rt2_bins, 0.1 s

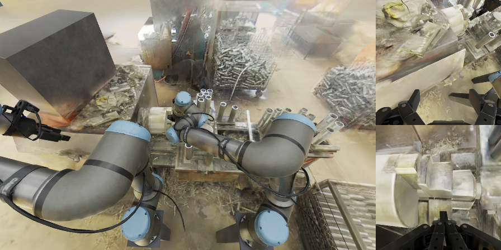R 576 153 1110, 32 17 -93, 5 -99 -16, 0. L 297 618 1327, 35 -38 -85, -50 -85 17, 88. Camera -62 65 1857, 64 1 -77, 3 -100 1

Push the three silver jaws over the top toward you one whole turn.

0 143 128 137 127 138 128 254 128 128 128 128 128 128 0
